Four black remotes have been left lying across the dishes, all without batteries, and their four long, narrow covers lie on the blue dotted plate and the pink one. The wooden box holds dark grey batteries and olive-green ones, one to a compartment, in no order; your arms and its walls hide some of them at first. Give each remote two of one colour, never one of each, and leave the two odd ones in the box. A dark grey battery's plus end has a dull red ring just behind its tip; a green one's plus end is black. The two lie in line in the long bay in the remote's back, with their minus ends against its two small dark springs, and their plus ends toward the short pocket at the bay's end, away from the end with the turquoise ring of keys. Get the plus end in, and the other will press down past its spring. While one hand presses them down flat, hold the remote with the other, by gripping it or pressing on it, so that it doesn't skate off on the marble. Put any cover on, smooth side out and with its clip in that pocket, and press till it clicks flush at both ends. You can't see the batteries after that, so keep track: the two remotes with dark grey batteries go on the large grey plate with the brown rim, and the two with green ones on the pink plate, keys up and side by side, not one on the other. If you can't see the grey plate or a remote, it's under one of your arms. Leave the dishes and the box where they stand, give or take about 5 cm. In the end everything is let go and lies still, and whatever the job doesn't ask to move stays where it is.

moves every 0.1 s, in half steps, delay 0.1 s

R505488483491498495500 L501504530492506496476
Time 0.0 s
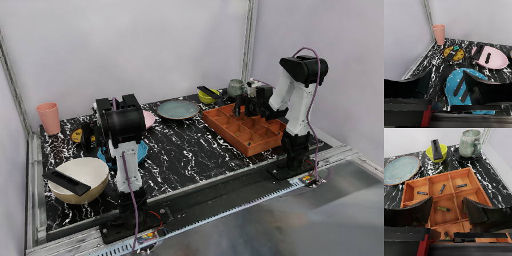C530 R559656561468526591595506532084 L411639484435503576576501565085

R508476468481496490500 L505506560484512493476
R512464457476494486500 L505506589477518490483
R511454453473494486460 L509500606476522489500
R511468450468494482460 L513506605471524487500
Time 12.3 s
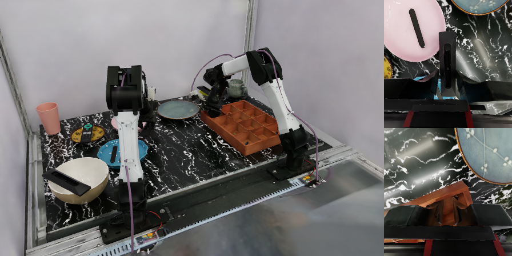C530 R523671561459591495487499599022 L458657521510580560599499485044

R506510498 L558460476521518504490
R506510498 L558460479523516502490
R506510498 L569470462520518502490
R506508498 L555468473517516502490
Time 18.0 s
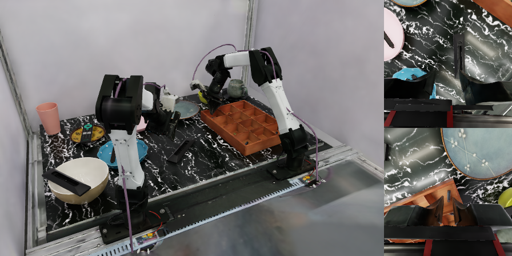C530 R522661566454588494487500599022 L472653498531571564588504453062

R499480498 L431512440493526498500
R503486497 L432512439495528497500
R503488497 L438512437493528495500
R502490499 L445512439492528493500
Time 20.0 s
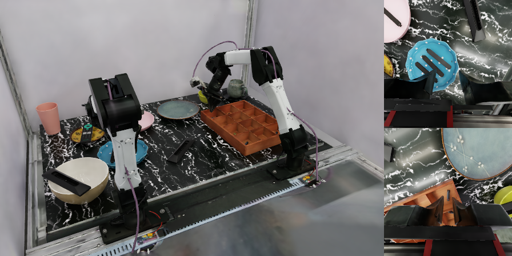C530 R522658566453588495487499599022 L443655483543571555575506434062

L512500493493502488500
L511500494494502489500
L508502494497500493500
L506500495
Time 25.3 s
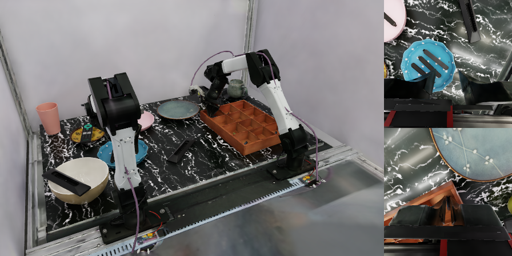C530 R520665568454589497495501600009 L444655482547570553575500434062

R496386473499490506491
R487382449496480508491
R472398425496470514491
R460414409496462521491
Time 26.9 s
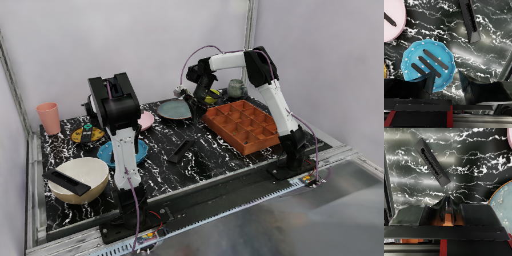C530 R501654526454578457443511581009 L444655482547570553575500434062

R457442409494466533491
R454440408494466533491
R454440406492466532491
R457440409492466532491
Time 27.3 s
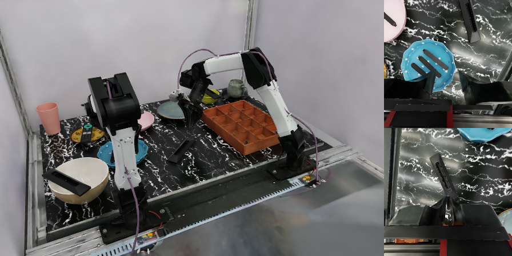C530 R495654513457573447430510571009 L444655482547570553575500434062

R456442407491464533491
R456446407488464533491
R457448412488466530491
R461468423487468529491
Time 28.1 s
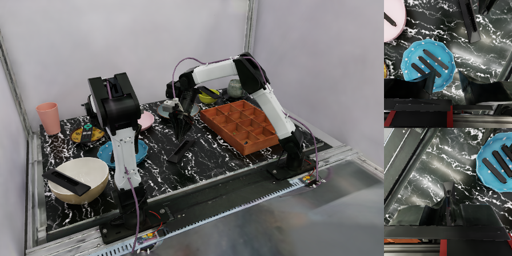C530 R486657492467564431411504546009 L444655482547570553575500434062

R484478480492490519491
R486476486494494518491
R488478489493496516491
R490484490493496516491
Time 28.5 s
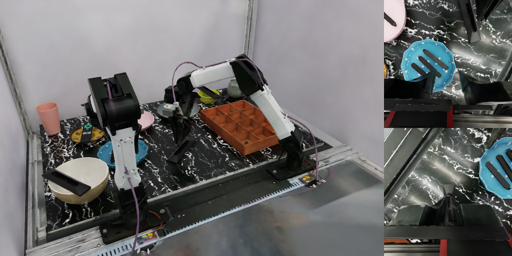C530 R485658491467563430410502543009 L444655482547570553575500434062

R491486489493498513491
R496492488492498512491
R496494488490498510491
R496492488490498510491
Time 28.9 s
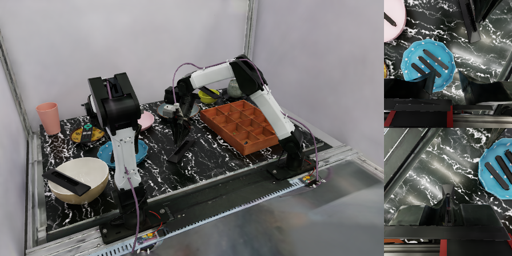C530 R485660491467563430410501543009 L444655482547570553575500434062

R494488489490498510491
R496482488492498512491
R494478489492498512491
R496476488492498512491
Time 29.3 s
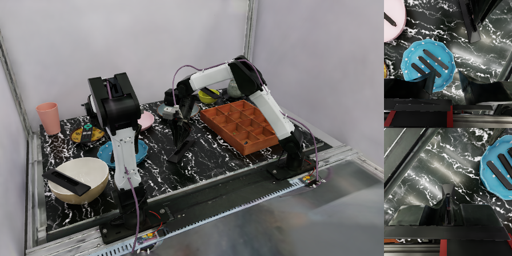C530 R485662491467563429410501543009 L444655482547570553575500434062

R494474489492498512491
R495476491493498511491
R496476495496500508491
R497480497499500506491
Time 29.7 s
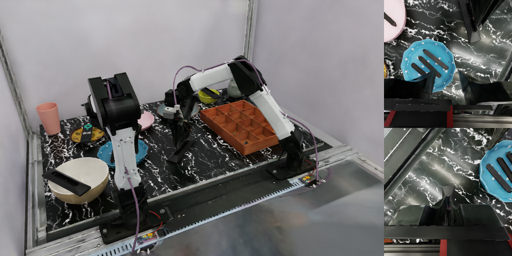C530 R484661490466559427409500542009 L444655482547570553575500434062

R498482501
R500482503
R498482504
R500484503
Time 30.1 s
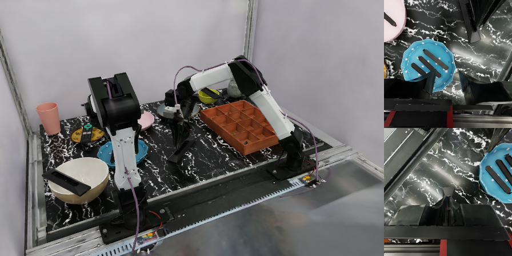C530 R484659489465558427409499542009 L444655482547570553575500434062

R500492503
hold
R501504502
R501506502
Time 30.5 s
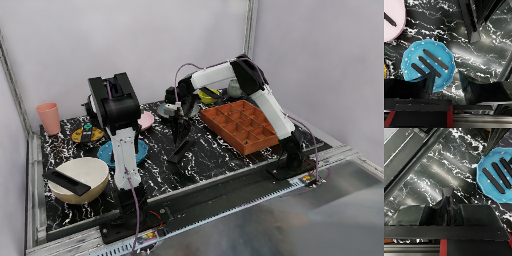C530 R484658489465558427409498542009 L444655482547570553575500434062

R501506502
R501506502
R501506502
R501504502
R501504502
R501504502
R501504502
R501512502
R504518502
R504522502
R504528502
R504530502
R504532502499500498491
R504528502
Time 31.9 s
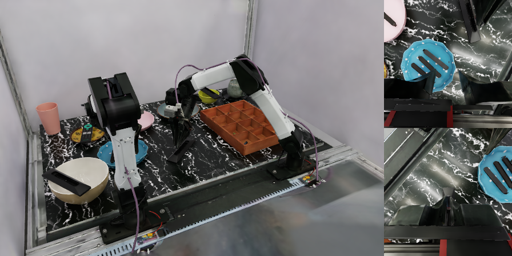C530 R485660489465558427409498542009 L444655482547570553575500434062

R501524502
R500522500
R502522499
R502522499
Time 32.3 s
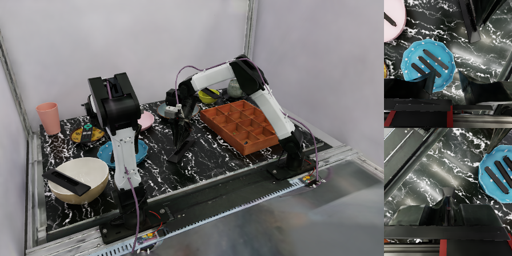C530 R484660489465558427409497542009 L444655482547570553575500434062

R503522500
R503520500
R502518499
R502512499
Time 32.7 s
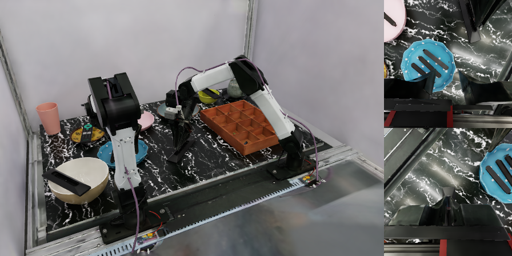C530 R485662489465558427409499542009 L444655482547570553575500434062

R500504500
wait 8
R500500503
R500502503
R500506503
R500512503
R500514503
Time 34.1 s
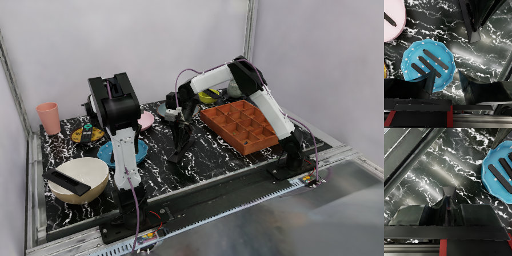C530 R485664489466558426409499541009 L444655482547570553575500434062

R500516503
R501512504
R504510505
R506508511
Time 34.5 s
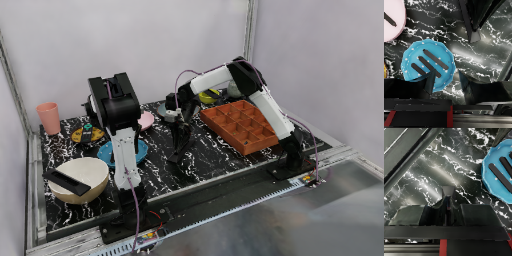C530 R485665490465558426409498541009 L444655482547570553575500434062

R509508514
R511506517
R511504517
R509500511
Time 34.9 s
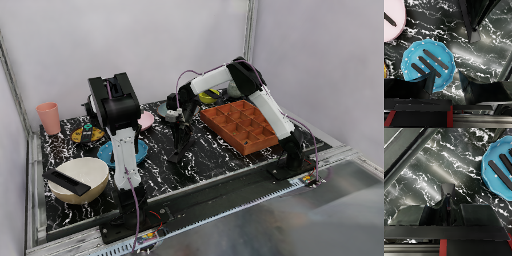C530 R485666492465558427409498542009 L444655482547570553575500434062

R507498505
R504496502
R501496502
R501496502
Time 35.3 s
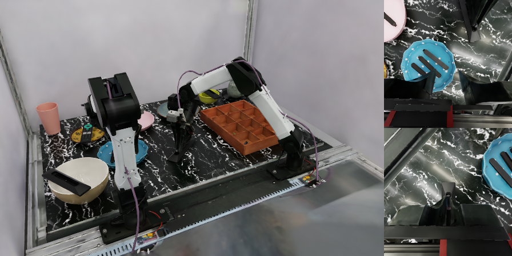C530 R486666492465558426409498541009 L444655482547570553575500434062

R501496502
R501496502
R501496502
hold
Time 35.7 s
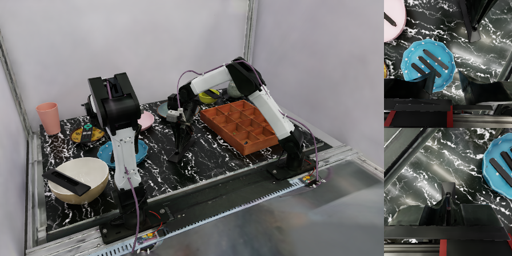C530 R486666493465558426409499542009 L444655482547570553575500434062

hold
hold
hold
R500500500500500500514
R500500500501500502511
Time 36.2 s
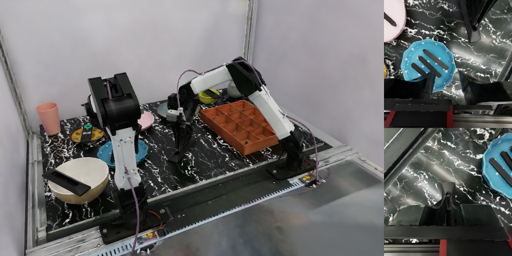C530 R486666493465558426409499542015 L444655482547570553575500434062

R500500500501500502510
hold
hold
hold
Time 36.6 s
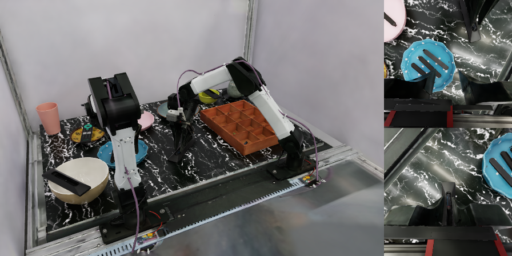C530 R486665493466558426409499542020 L444655482547570553575500434062

R498486501
R496472501
R494444502
R491416502
R508392516504506499507
R531382526509510495507
R558406543511514491506
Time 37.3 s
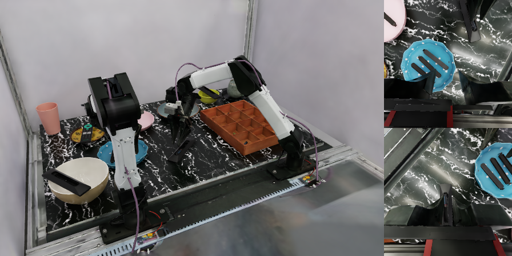C530 R486655495464559428410498543027 L444655482547570553575500434062

R571426559514518491500
R576452565514518491500
R582476563514516489500
R585492557513514487500
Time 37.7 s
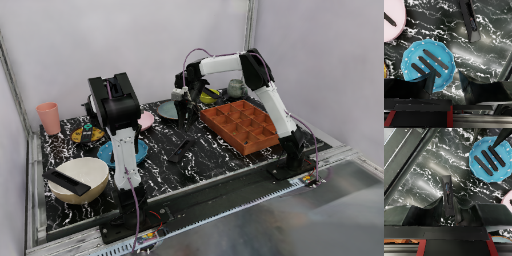C530 R494648505458563435414497552027 L444655482547570553575500434062

R584494556514512489500
R582490557515512490500
R581486558516510492500
R581486558515510490500
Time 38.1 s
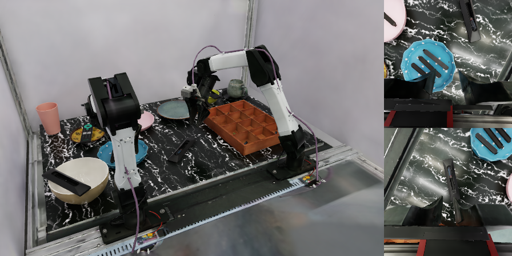C530 R505649516456568442419498559027 L444655482547570553575500434062

R581488555515510490500
R583490554514510489500
R584490553513510487500
R583488554513510487500
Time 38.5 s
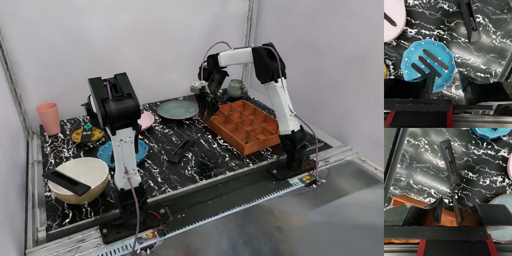C530 R515648527455573449424498565027 L444655482547570553575500434062

R583488554513510487500
R580486554516510487500
R579484557516510487500
R578482558516510487500
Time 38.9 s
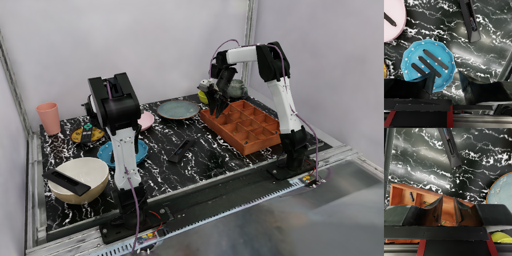C530 R526650536455578456429499571027 L444655482547570553575500434062

R578480558516510487500
R576476562516510487500
R574480563514508486500
R573484562513508487500
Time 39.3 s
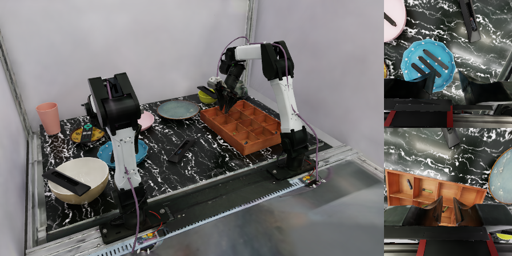C530 R537648547455582465435497576027 L444655482547570553575500434062

R575494560509510485500
R578504558505510483500
R578508558503510482500
R578506558505510481500
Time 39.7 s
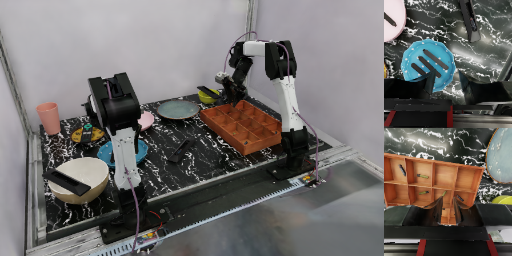C530 R548647558456586473441495580027 L444655482547570553575500434062

R577504556505510481500
R575502555503510482500
R571510559503510482500
R568520561500510482500
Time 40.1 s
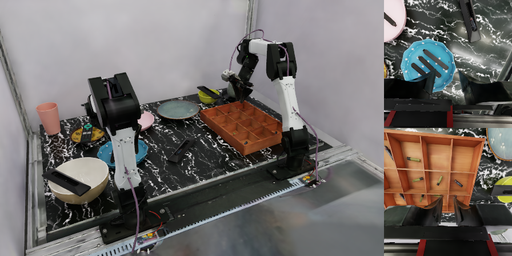C530 R559647570460590481447495585027 L444655482547570553575500434062

R561524556500510482500
R545520536499506486500
R528526521497504487500
R513526516498504488500
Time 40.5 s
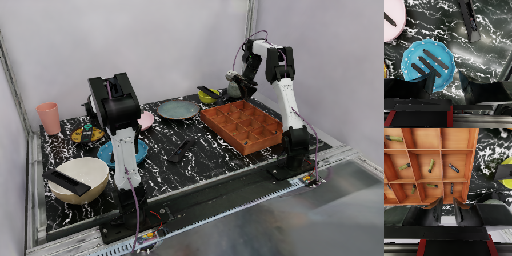C530 R565651577463592483450496587027 L444655482547570553575500434062

R505528519500504490500
R504530520500506490500
R502526524501506492500
R502522524504506492500
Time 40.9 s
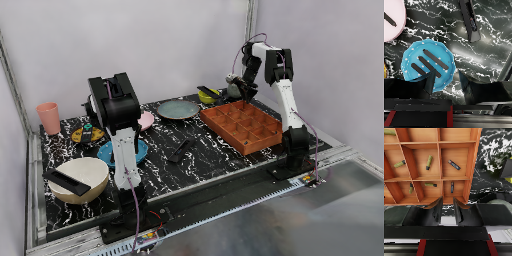C530 R566655579465592482451498587027 L444655482547570553575500434062

R500518523504504492500
R500516518504504492500
R498516520504504492500
R497518518502504493500
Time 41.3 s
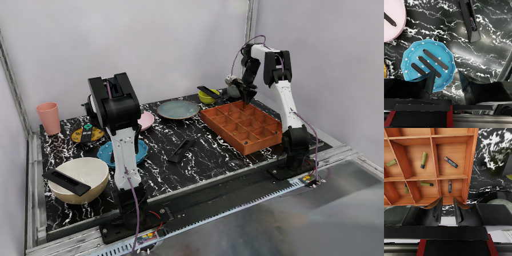C530 R566657581466593484453498588027 L444655482547570553575500434062

R497514515503504495500
R496508511503502495500
R497504505
R497504503
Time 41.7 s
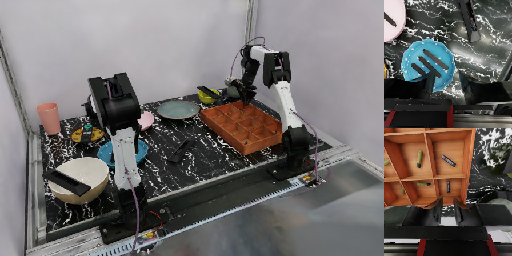C530 R566658583467593485454498589027 L444655482547570553575500434062

R497504503
R497504503
R497504500
hold
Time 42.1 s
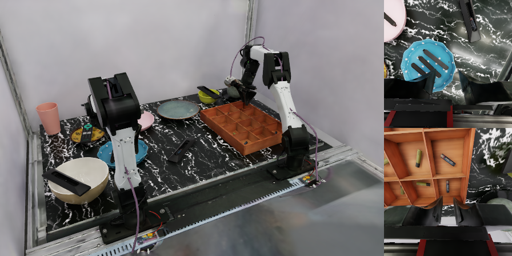C530 R565658583468594485454498589027 L444655482547570553575500434062

hold
hold
hold
hold
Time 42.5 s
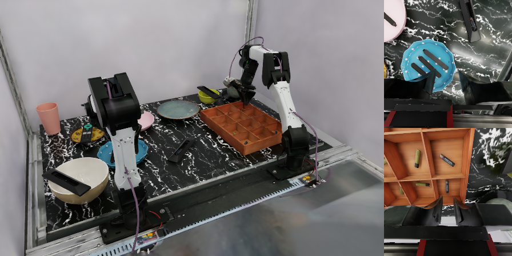C530 R565659583469594486454498589027 L444655482547570553575500434062

hold
R503524497497502500500
R506542498497504500500
R507544499
R503536507
R503524516507504502500
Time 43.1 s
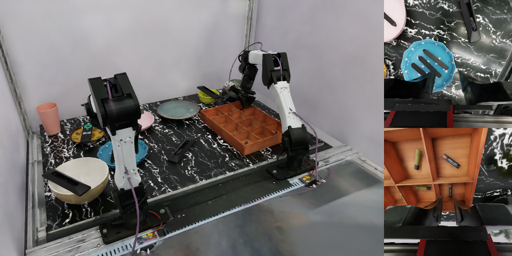C530 R566666581470594482455502589027 L444655482547570553575500434062

R503516513507504502500
R503514510504502502500
R503510510
R503506510
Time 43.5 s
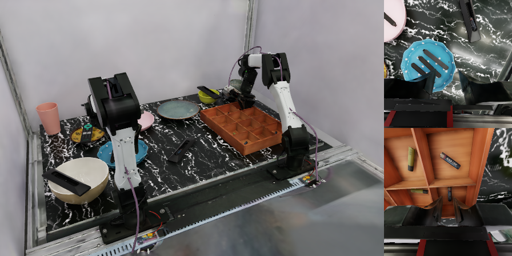C530 R566670582469594484455501589027 L444655482547570553575500434062

R503510507
R505514503
R506516501
R506518498498502501500
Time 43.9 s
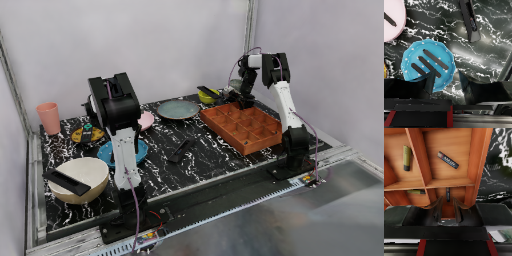C530 R565671583469594484455500589027 L444655482547570553575500434062

R507512499
R506510501
R507510499
R506510501
R506510501
R504510499
R504510499
R503510497
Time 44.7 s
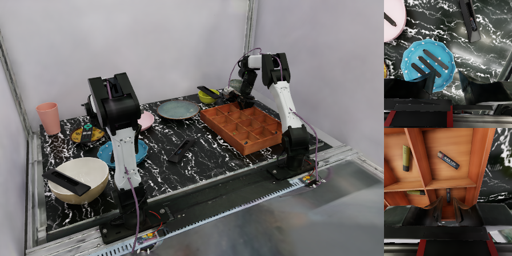C530 R565671583469594485455500589027 L444655482547570553575500434062

R502510499
R503510497
R502510496
R503510497
R503510497
R502508499 L528498503505494496500
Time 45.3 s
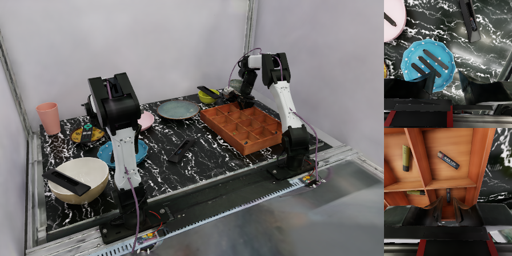C530 R565671583469594485455500589027 L444655482547570553575500434062

R500504500 L559494506511488494500
R500502500 L583490510514482491500
L562482516515484493500
R500502500498500501472 L552480530518478493500
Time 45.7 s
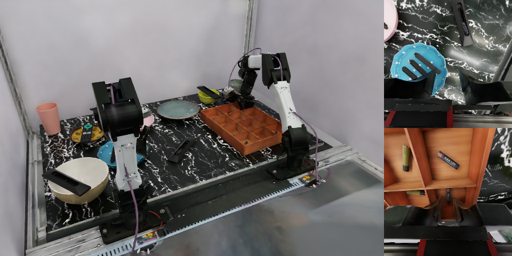C530 R565671583469594485455500589027 L456655480549567556576499435062

R500502500498500501472 L554486531516474492500
R502502499497500500483 L571494527516472492500
R500502497497500500491 L557488529515478493500
R500502497497500500491 L549482538519472492500
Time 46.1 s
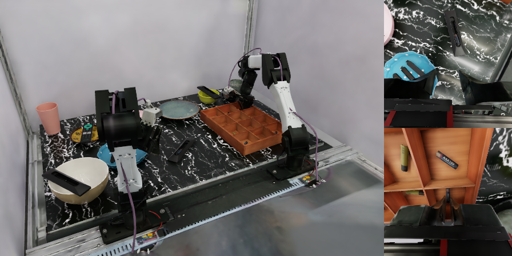C530 R565671583469594485455499589009 L468655481547562562580499440062

R500502497497500500491 L550484539521468491500
L569490534521466491500
L554482531519474492500
L533498540525468490500
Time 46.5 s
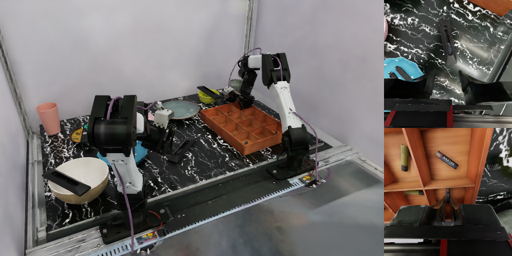C530 R565671583469594485455499589009 L479657481546559566583499444062

L522520544527464489500
L523536535525466490500
L519538533521474491500
L501518543526476491500
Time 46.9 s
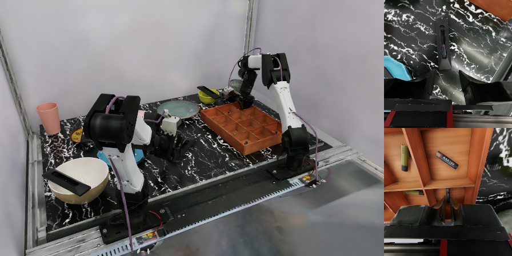C530 R565671583469594485455500589009 L483668481539557573589498454062

R500488500 L494502546528480493500
R501474502 L493500539523486494500
R500444503 L496486534522490495500
R499416506 L499486524516492495500
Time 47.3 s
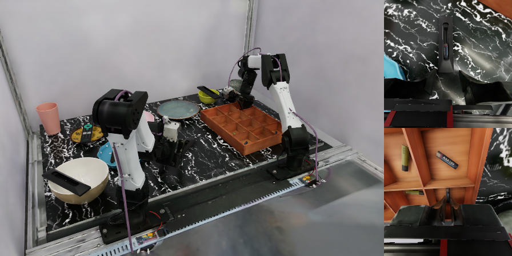C530 R565670583469594483455502589009 L483670484536551578591500458062

R504398486503508500491 L497486518513492497500
R510392461502514499491 L497486515510494497500
R514410445496516498491 L496488514509494498500
R507396442500528497491 L496490511507494499500
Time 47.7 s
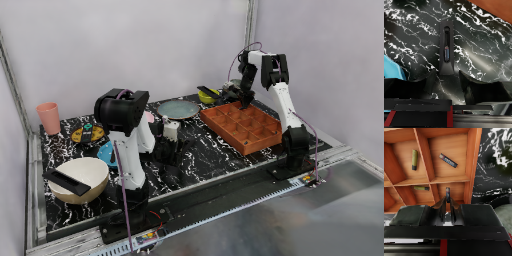C530 R566663579470593479460507591009 L483669485536549580591500459062

R502386449506540495491 L496492511506494498500
R484398439505550493491 L498494507504496499500
R469410440507554492491 L499498506
R445432444508556491491 L501498502
